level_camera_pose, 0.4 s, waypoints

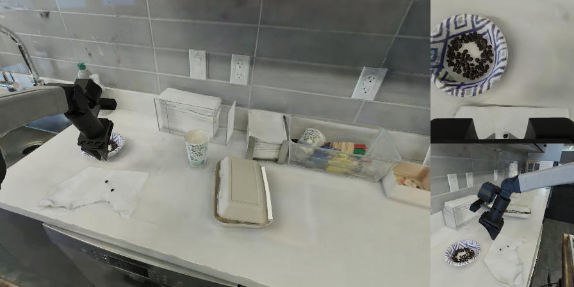R -350 481 534, -1 92 40, 100 3 -4, 17. Camera 564, 1 62 79, 100 -2 0
R412620384499592540600503496017

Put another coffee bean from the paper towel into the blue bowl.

R422626368500600505599501484017
